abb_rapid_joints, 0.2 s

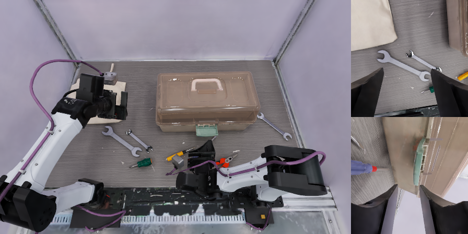R joints 83 88 27 -3 72 -27, 189 -127 95, 96 2 -28, 28 2 96, 40. L joints -14 69 62 -44 -3 -4, 297 238 196, 62 -12 -78, -17 -99 2, 85. Camera -112 -5 864, 49 1 -87, -1 -100 -1
T_ROB_R: MoveAbsJ [82.9,87.9,26.7,-3.4,72.2,-27.4], vmax, fine, tool0;
T_ROB_R: g_MoveTo 40.0;
T_ROB_L: MoveAbsJ [-13.9,69.3,62.5,-44.1,-2.6,-4.0], vmax, fine, tool0;
T_ROB_L: g_MoveTo 85.5;

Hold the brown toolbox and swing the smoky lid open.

T_ROB_R: MoveAbsJ [83.0,78.6,34.1,-24.2,70.3,-16.1], vmax, fine, tool0;
T_ROB_R: g_MoveTo 40.2;
T_ROB_L: MoveAbsJ [-30.0,56.3,47.1,-29.0,-17.0,-26.6], vmax, fine, tool0;
T_ROB_L: g_MoveTo 84.7;
